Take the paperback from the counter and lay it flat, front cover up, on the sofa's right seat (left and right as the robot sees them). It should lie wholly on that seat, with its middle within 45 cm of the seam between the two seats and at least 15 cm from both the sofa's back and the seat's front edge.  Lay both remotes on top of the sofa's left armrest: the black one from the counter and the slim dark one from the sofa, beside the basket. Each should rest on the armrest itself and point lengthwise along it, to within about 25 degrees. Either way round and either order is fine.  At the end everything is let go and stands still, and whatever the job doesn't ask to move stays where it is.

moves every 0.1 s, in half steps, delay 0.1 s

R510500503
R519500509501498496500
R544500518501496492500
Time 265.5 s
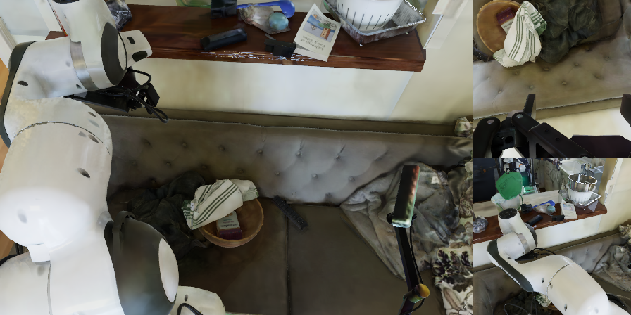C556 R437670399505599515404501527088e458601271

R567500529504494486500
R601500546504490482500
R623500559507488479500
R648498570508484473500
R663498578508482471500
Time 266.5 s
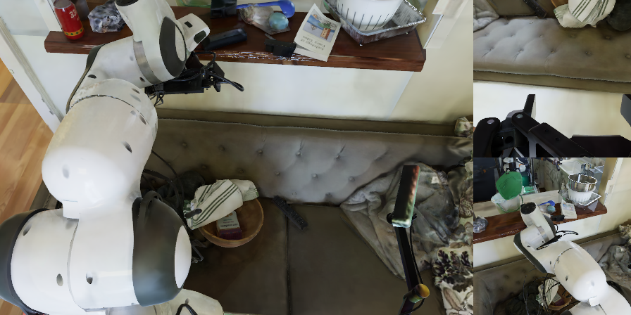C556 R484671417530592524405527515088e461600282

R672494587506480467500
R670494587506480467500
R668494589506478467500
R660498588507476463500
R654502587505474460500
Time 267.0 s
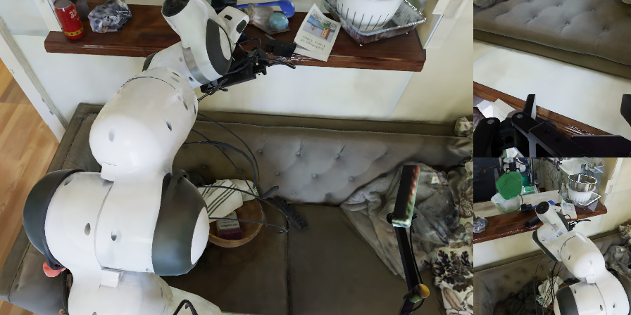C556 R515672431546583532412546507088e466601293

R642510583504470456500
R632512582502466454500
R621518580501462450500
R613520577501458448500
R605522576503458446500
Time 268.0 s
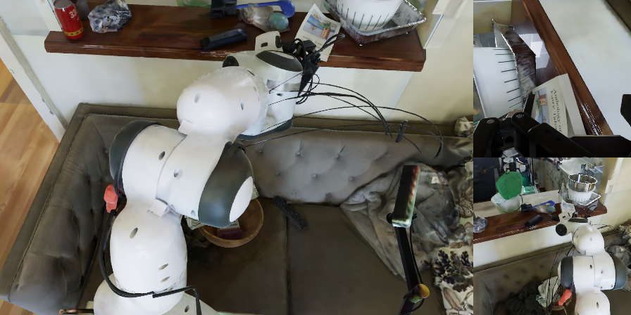C556 R558680453566544561461589478088e481611316

R546506550503478476500
R533504541502484484500
R520500531503490492500
R509496521502492498500
R506494515502494500500
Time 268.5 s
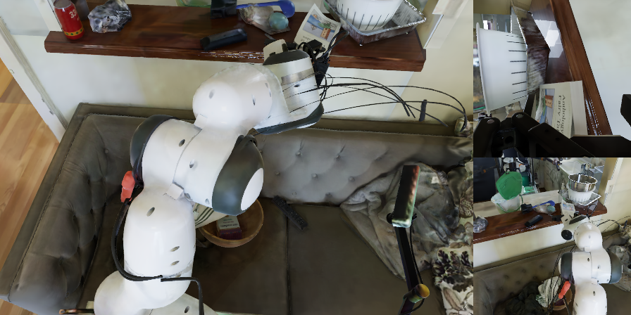C556 R565682459565534568476594475088e486616323

R505494511
R503496508
R503498508
R503500506
R503500504
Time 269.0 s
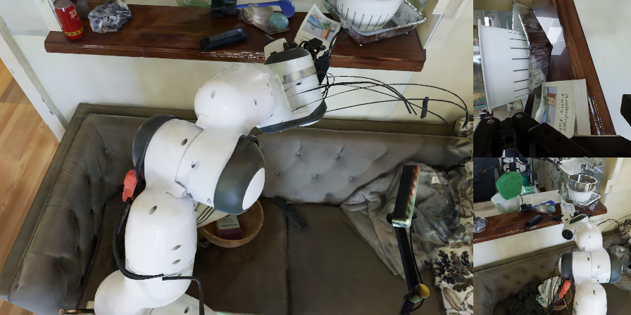C556 R565681460564534569477594475088e486617324

hold
hold
hold
hold
hold
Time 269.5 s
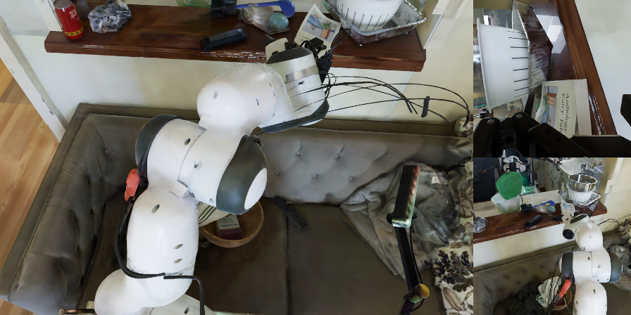C556 R566681461563534570477594475088e487617324

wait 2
R500502500502500498500
R500504502503500496500
R501510508509500491492
R502514514514502486492
R505522521523504481486
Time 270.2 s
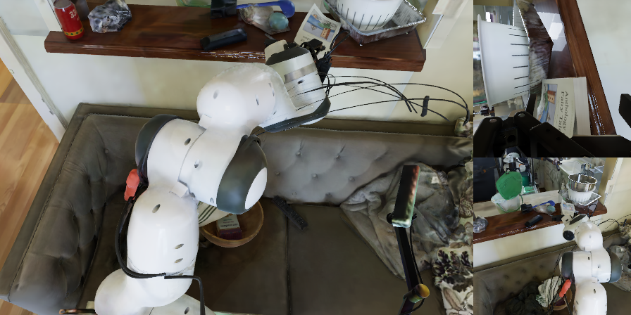C556 R565682462563531571479595476082e487618325

R505530527527504477491
R503534527529504476486
R505534527527502475492
R507528525525502479491
R511520524521502481500
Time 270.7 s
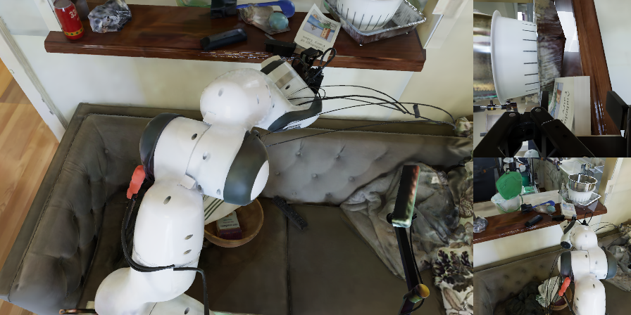C556 R567688467566511574492599492062e488622329

R515510524516502486500
R519502527511502489500
R520494529507502493500
R524492531505502495500
R524494529503502494500
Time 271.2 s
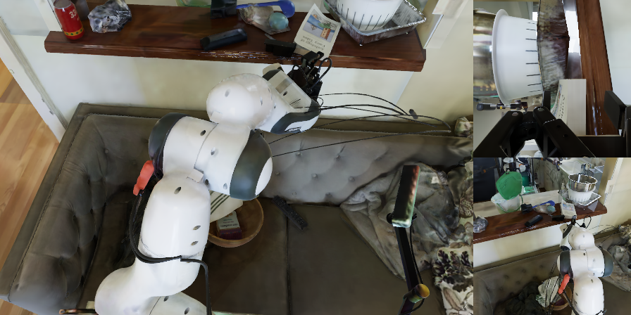C556 R570691472566502575498600499059e490627334

R525498527
R521502523
R517504520
R512504516e495520520
R508504513e492514517
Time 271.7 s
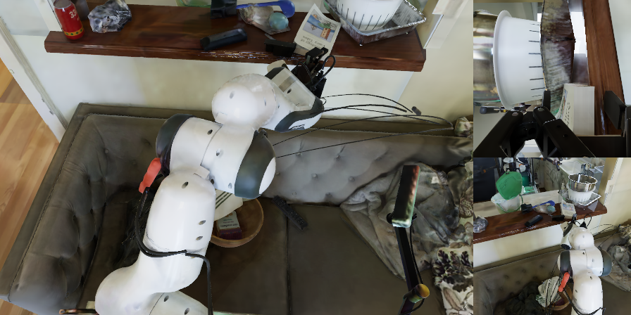C556 R573690476567500574499600501059e492631337

R505502511
R499500508
R495500505
R496500503
R496500503
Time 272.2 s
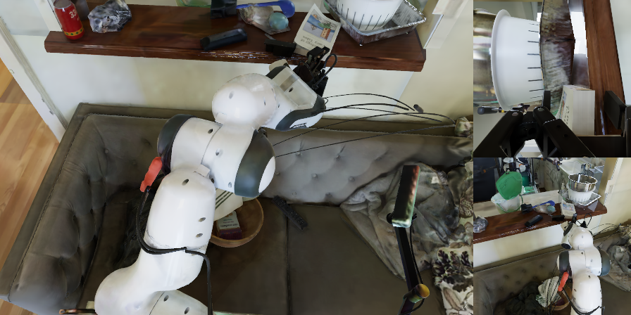C556 R575690477567500574500600500059e492632338

R497500504
hold
hold
hold
hold
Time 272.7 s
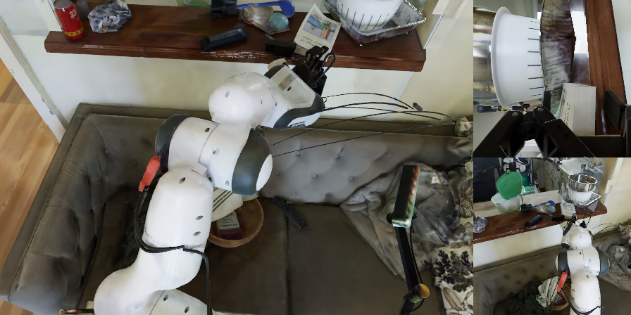C556 R574690477567500574500600500059e491633339

hold
hold
R500500498500500500460
R500500498500500500460
R500500498500500500460
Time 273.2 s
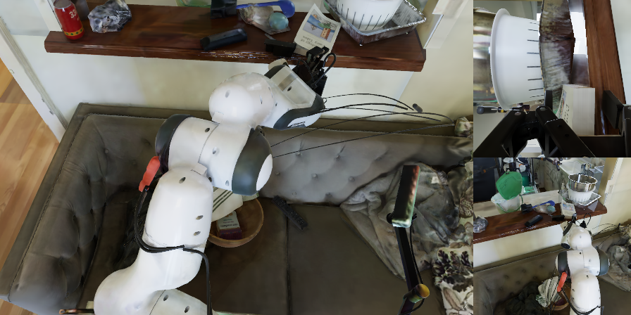C556 R574690477567500574500600500051e491633339

R500500498500500500460
R500498498500500500464
R500492500502500498473
R500492500502500498474
R500492500502500498474
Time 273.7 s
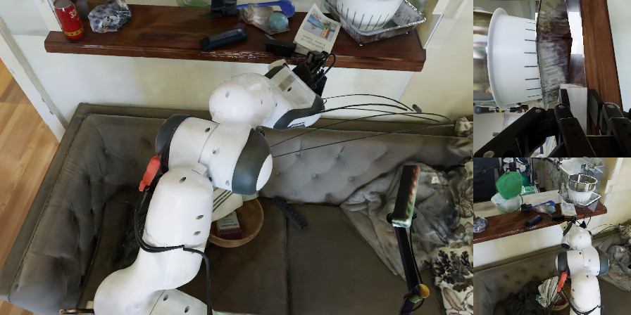C556 R574691477567501574500600500026e491633339

R500492500502500498474
R500492500
R500492500
R500492500
R500492500
R500492500
R500492500
R500492500
R500494500
R500496498
R498498498
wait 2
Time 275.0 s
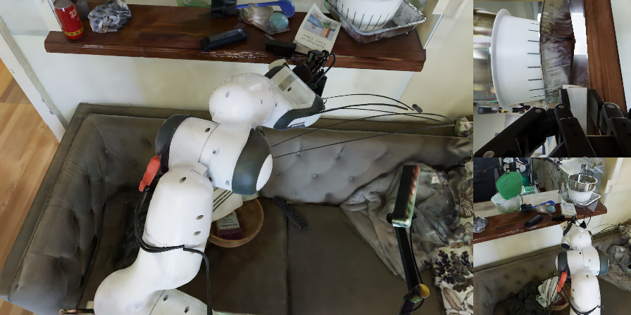C556 R574690477567499574500600501026e491633339

hold
R498498498
R496498497498502502490
R494494497
R494490497
R492480497494504503490
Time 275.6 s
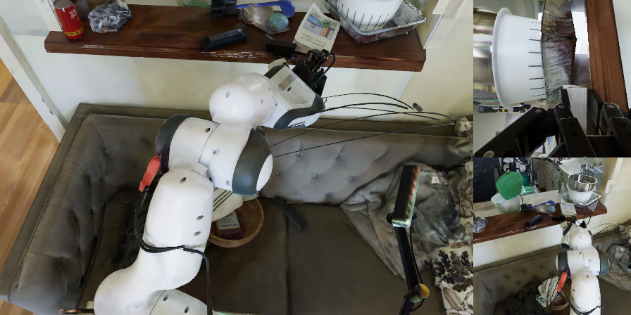C556 R574690477567499574501600501026e491633339

R490474497489506505490
R488462500483508508490
R485452504478508511490
R483440508476506513490
R482434512474504513490
